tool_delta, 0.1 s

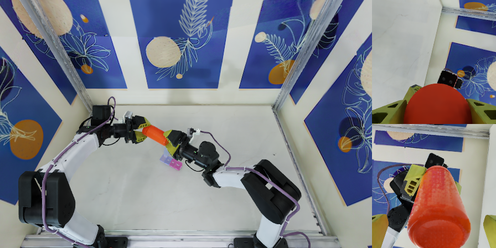R -86 623 422, -86 -11 49, -5 99 12, 88. L -168 617 471, 89 34 31, 27 -93 26, 50. Camera 860, -1 78 63, 100 1 0

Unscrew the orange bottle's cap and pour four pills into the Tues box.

R500503506499500500497 L500500500500500500489
